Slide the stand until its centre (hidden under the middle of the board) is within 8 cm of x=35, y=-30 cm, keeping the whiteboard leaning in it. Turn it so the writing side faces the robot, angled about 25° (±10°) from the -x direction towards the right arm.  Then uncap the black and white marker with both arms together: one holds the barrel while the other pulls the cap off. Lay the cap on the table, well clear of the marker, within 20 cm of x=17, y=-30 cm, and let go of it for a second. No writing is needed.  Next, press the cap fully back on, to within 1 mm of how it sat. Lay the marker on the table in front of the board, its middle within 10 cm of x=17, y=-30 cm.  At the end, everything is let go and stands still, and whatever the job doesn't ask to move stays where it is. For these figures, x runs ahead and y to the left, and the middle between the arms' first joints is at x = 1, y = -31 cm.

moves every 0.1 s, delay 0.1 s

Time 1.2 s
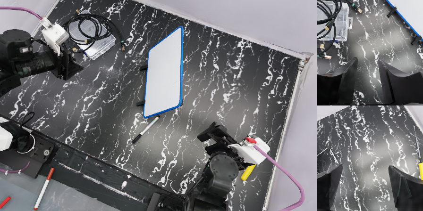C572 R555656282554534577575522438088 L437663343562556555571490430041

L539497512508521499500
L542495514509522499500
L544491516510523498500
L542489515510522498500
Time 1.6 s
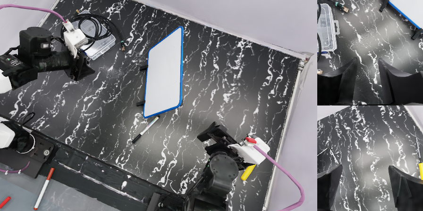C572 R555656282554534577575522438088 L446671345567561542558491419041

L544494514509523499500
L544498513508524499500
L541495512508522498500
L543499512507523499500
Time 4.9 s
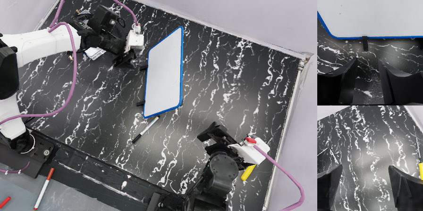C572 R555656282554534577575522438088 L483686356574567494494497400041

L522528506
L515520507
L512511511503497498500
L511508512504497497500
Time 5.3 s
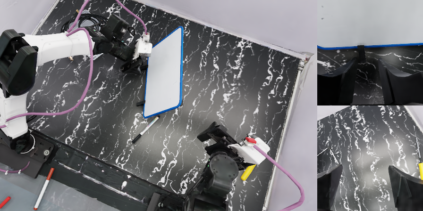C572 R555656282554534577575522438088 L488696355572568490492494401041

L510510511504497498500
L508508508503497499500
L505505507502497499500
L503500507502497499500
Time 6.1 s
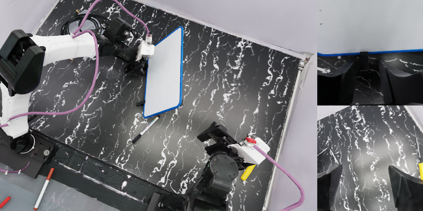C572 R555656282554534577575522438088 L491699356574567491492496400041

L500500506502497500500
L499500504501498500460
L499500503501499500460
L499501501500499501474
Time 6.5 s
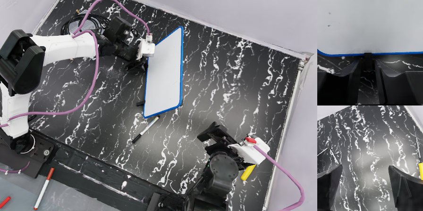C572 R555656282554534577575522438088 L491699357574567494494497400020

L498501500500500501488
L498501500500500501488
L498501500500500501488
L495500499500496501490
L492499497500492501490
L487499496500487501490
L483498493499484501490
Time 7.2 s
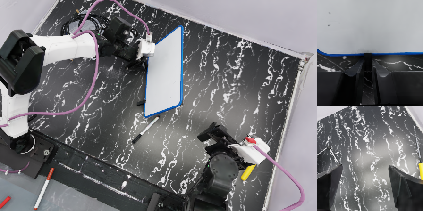C572 R555656282554534577575522438088 L491699358575566497497499400013

L480498491498482502490
L481498490498481502490
L482498490498481501490
L483498490498480501490
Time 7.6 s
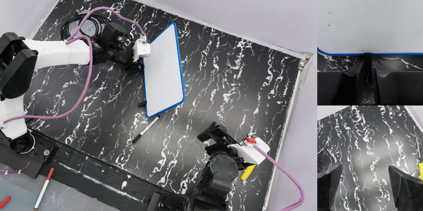C572 R555656282554534577575522438088 L487699357574567508512500401013

L483498490498480501490
L484498490498480500490
L484498490498480500490
L485498490498480500490
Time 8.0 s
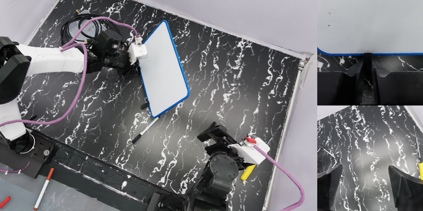C572 R555656282554534577575522438088 L483699354571567521529500404013

L485498490498481500490
L485498489498481500490
L485498489499481500490
L486498488499480500490
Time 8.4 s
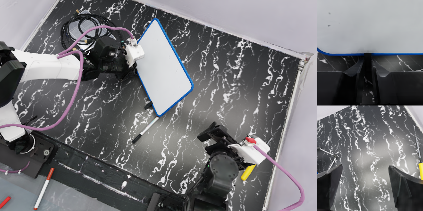C572 R555656282554534577575522438088 L479699352566567532544500410013

L487498488499480500490
L487498488499480499490
L486498488499480499490
L486498488499480499490
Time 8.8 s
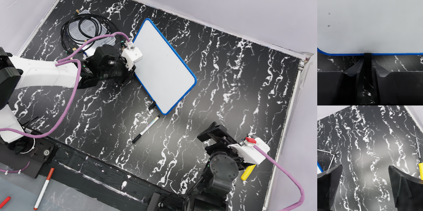C572 R555656282554534577575522438088 L477699349560568543558500419013

L487498487499480499490
L488498487500480499490
L488499486500480500490
L488499485500480500490
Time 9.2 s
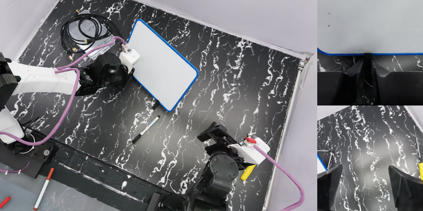C572 R555656282554534577575522438088 L476699346552568552571500430013

L487499485500479500490
L486499484499479500490
L486499484499479501490
L486499483499479501490
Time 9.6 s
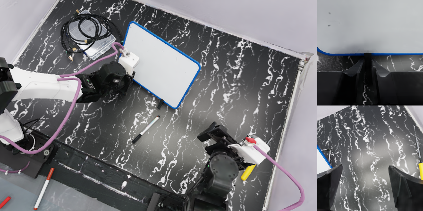C572 R555656282554534577575522438088 L476699343544567559580500440013

L487499483499479501490
L488499482499479501490
L490499481499479501490
L491499482500479501490
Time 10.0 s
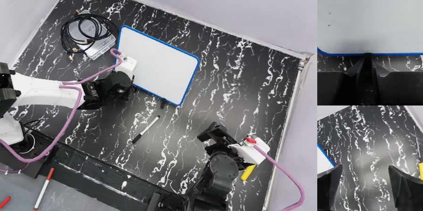C572 R555656282554534577575522438088 L474699337532567567590500457013

L492499483500479501490
L494499484501478501490
L494499485501478501490
L494499484502477501490
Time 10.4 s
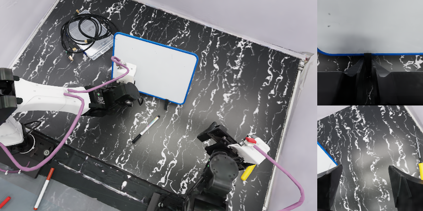C572 R555656282554534577575522438088 L475699330521568570596500471013

L493499484502479501490
L492499486502480502490
L491500488502483502490
L490500492503487502490
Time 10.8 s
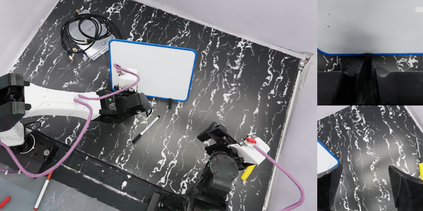C572 R555656282554534577575522438088 L477699325509569572599499488013

L490500493503489502490
L491500492503490502490
L493500491503490503490
L494500490503490503490
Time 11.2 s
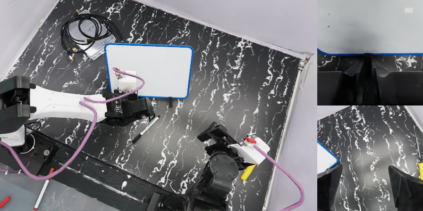C572 R555656282554534577575522438088 L477699323503569573600499497013

L493500491503492502490
L492500494502494502490
L491500497502496502490
L492500499502497503490
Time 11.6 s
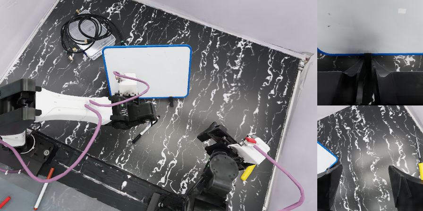C572 R555656282554534577575522438088 L477699321498568573600499503013

L492500499502498503490
L492500499502499504490
L493500499502499504490
L494500500502500503490
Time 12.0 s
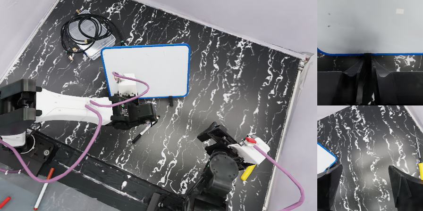C572 R555656282554534577575522438088 L477699320497568573600498505013

L495499501502500503490
L497499502
L497499502
L497499502
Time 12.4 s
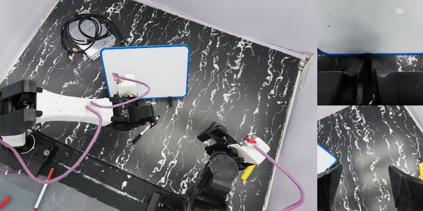C572 R555656282554534577575522438088 L476699320496568573600499505013

L498499502
L498500502
L498499502
L498499502
L498500502
L498500502
L498500502
L498500502
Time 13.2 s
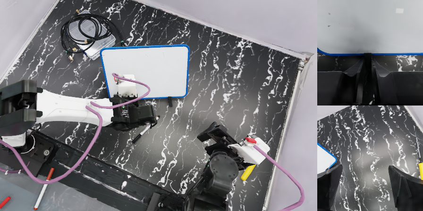C572 R555656282554534577575522438088 L476699320496567574600500506013

L498500501
L499500501
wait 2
L499500500500500500530
L499500500500500500530
R492503501499493499460 L500500499499500500527
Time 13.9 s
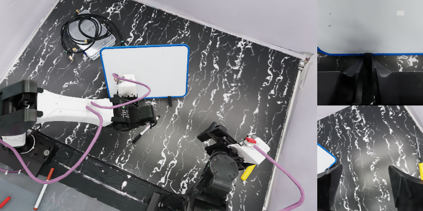C572 R555656282554534577575522438088 L475699321495566575600501505027

R484505501499486498460 L502502496497500498500
R477508501498480496466 L504491486497500497500
R473510501497477495492 L505479477497500497500
R478508501497480496495 L505475476497500497500
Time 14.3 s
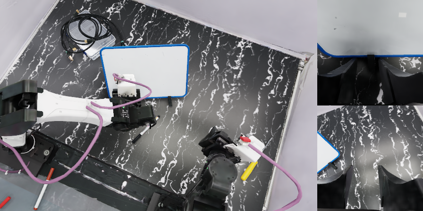C572 R551657283545534583582521447045 L474698321493565576600504505042

R476510501496479496500 L509467469499502494500
R474511501496477496500 L508464467501504493500
R471514501496474495500 L507467466505510491500
R469515500496473495500 L510469468509515489500
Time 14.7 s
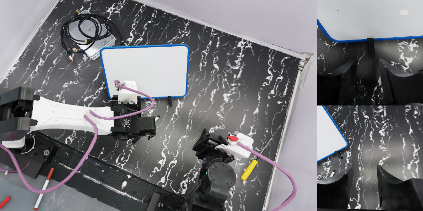C572 R544659283529534589592517464042 L475694312496564576600507500042

R468513500497472494500 L510475471512518487500
R467512500497471494500 L510482473514519488500
R467512500497471494500 L515485474514520487500
R467511500497471494500 L519485473514521486500
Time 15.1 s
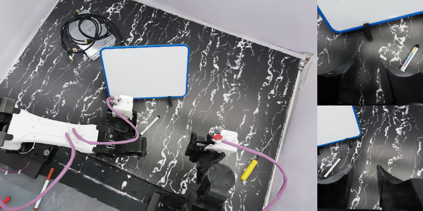C572 R535661283507536593599511488042 L474690303513555582598505482042

R467514500496471495500 L521483473514522484500
R466515499496470495500 L522480472514522483500
R465515499496470495500 L524478471513523483500
R464513498497469495500 L525476469513523482500
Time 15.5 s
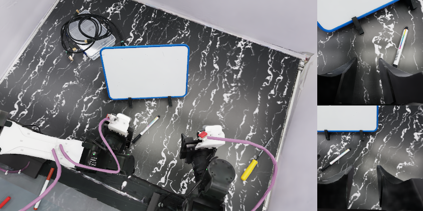C572 R527665284486539591599506512042 L474691295534542584591506460042

R463511498498469495500 L525476470512523482500
R464509498498469495500 L525476471512523482500
R465506498499470495500 L526480476508519482500
R468502499500472495500 L527485480505515484500
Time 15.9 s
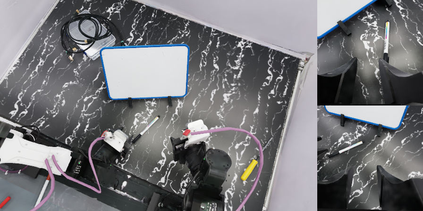C572 R518670283464545582592504538042 L477691289555528579580508441042

R474496500502477496500 L523491483503512486500
R479492501504481497500 L519494487500509488500
R484491501504485498500 L516494489497507489500
R486491501503487499500 L515496491496506490500
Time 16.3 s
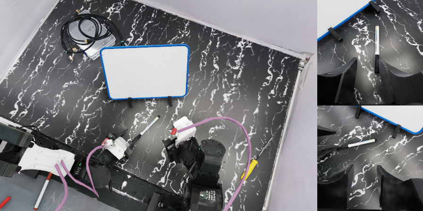C572 R512674283451549572583502555042 L480692287562519576576509436042

R487491501503489499500 L513498493496506492500
R487491500502489500500 L513501494496505493500
R487492500502490500500 L512502494496505493500
R488492500502491500500 L512501493495506493500
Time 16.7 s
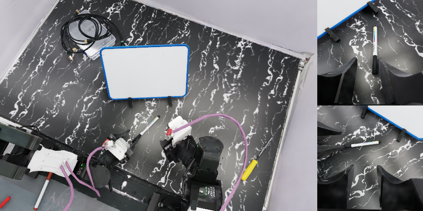C572 R509674283446550568579501562042 L481693287563518576576508435042

R490492500502493500500 L512498493495506493500
R492491500502494501500 L512494493495506493500
R494491500502495501500 L512494493495506493500
R494491501502496501500 L511495493495506494500
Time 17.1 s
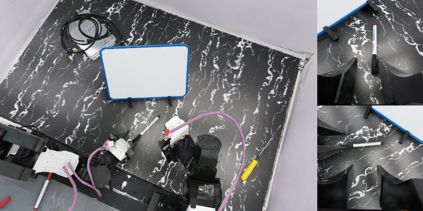C572 R508674283444550566576500565042 L482694287563517576576508435042

R495490501502496501500 L511495493495506494500
R495491501501497501500 L509496494496505495500
R496495500 L507497495497504496500
R497499498 L504498497498502497500
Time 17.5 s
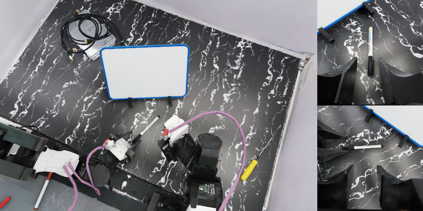C572 R507672284442548565574499567042 L484693285566517573574503433042

R499502498 L502499499
R500502499
hold
L498501501
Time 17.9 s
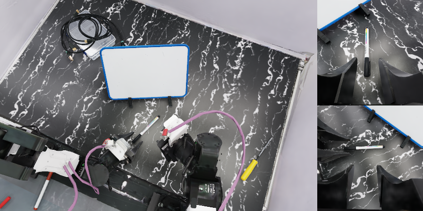C572 R506672283441549564574500568042 L485693285568517572573500431042

L498501501
L498501501
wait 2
L499506501
L499511501
L500515502
L500516502
L501513502
L503511502
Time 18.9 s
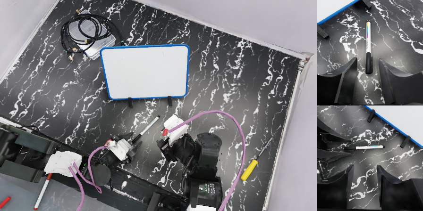C572 R506672283441549564574500568042 L484698285567518572573503432042

L503505501499501497500
L502504500
L501503500500501501460
L501503499500501502460
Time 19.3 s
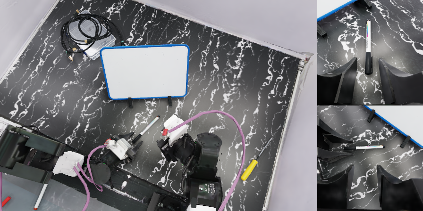C572 R506672283441549564574500568042 L484700286567516572573499432036

L501503499500501502472
L501503499500501502488
L501503499500501502488
L501503499500501502488
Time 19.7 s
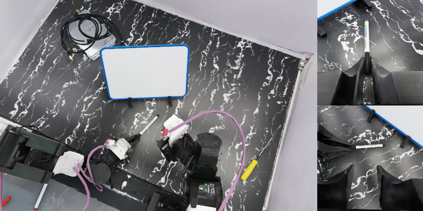C572 R506672283441549564574500568042 L484700286567516572573499432013

L497489502
L493475505
L491472507501508502490
L493472506500516499490
L496478504500522497490
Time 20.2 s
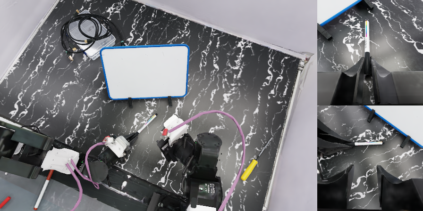C572 R506672283441549564574500568042 L482696288569519570571503429013

L499481501500526496490
L503474496499529493490
L506467494498531490490
L506466492498532490490
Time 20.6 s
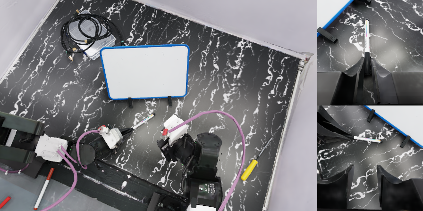C572 R506672283441549564574500567042 L477697292580526554555506417013

L507467492498533489490
R491500502503494504500 L506467490499533489490
R483501504506488508500 L506466489500534488490
R473501505508482512500 L504465488501535488490
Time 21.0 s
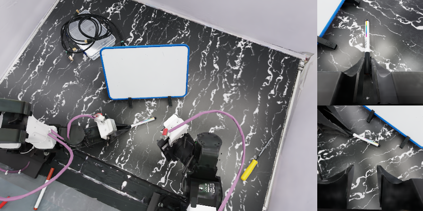C572 R506672284440548564573500568042 L475695294590529532533501406014

R467500504510478514500 L504464488501536488490
R464495504512475515500 L502465488502536489490
R464491505514475516500 L499470486502536491490
R473489503511481513500 L500477483503529492490
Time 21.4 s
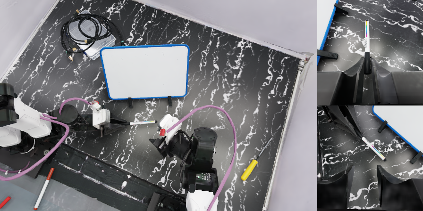C572 R498675286425537555560503580042 L474691297597525507508495400014

R475489501511482513500 L501478484503528493490
R478489500511482512500 L503477487504527492490
R480493499509484511500 L504475492504524491490
R484498497506488508500 L504475496505520491490
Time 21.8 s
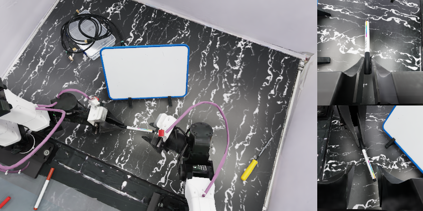C572 R492674288414524545547501588042 L472690295596525484486492401014

R487498496505492506500 L503478493505517492490
R489499497503494504500 L503479493505515492490
R491503497501496503500 L504478497505513492490
R493505497500497502500 L504479499505512492490
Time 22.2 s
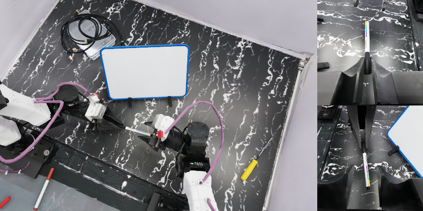C572 R489675288410518540540499591042 L471689294593523471473490404014

R493507496 L505479500505511492490
R495507496 L505480500505509492490
R497505496 L505481499505507492490
R499503497 L506481500506505492490
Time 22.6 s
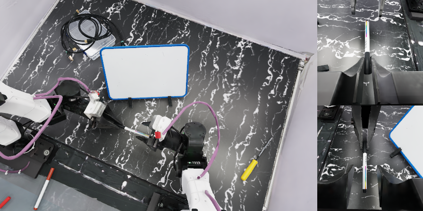C572 R487676288409517538538498592042 L471688294591522464466490407014

R499502497 L507481501506504492490
R499503496497500501500 L507481502506503492490
R499504496496500501500 L507483503506502492490
R499504496496500501500 L504489502504501495490
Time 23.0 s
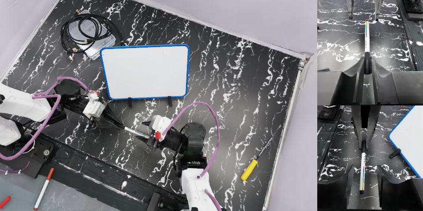C572 R487676288409516538538497592042 L471685293590520462463493407014

R499503497497500501500 L503494501502501497490
R500501498 L502496501
L502497501
hold
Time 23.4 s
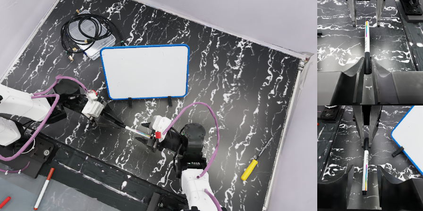C572 R487677288409517538539500592042 L472683294590518461461496408014

hold
hold
hold
hold
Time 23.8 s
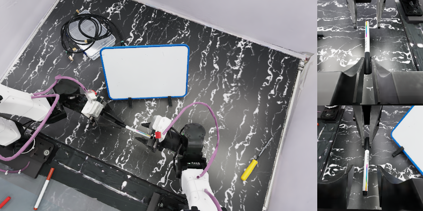C572 R487677287409517538538500592042 L472683294591517461461497408014

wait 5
R500504500
R500508500
R500512500
R500515500
R500515500
R500514501
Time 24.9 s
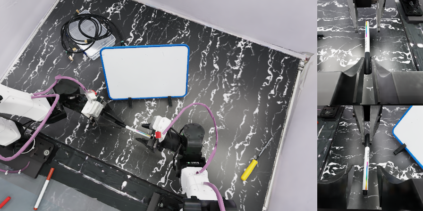C572 R487681287409517537538502592042 L472683294591517461461497408014

R500508501503500499500
R500503501503500499500
R500499501504500499500
R500499501504500499500
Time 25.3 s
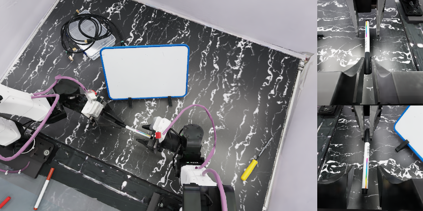C572 R487684287409518537538503592042 L472683294591517461461497408014

R499499501504500499460
R500499501503500499460
R500500500502500500472
R500500501502501500493
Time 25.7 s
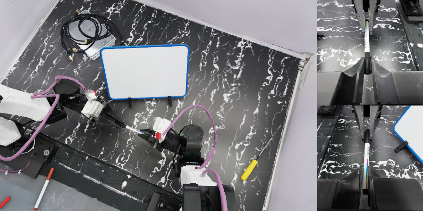C572 R487683287409517537538502592009 L472683294591517461461497408014

R500500501502501500493
R500501501501501500492
R501502501499501500492 L497504501499499502490
R503504500497502500492 L496507502498498503490
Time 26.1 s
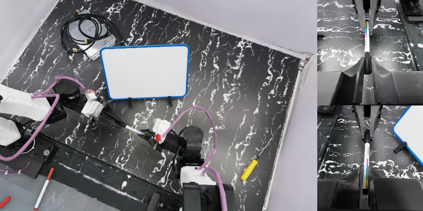C572 R487683287409516538538499592009 L472683294591517461461498408014

R504506500496503500492 L494510502498497504490
R506507499495504500492 L492512503497497505490
R507508499495504500492 L491512503497497505490
R507508498494503500492 L489513504497497505490
